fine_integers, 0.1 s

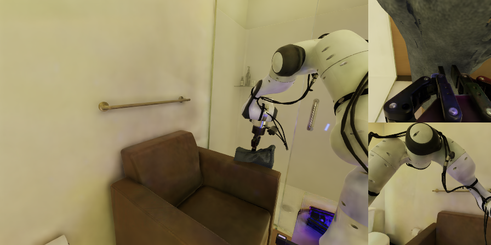R 423 -517 55, 10 -1 -99, -5 100 -1, 17. Camera 125 533 440, 64 -74 -21, -75 -66 3
42292,-51719,5463,-726,30407,-155,1685

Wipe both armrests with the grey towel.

43090,-47425,12084,-566,29971,82,5
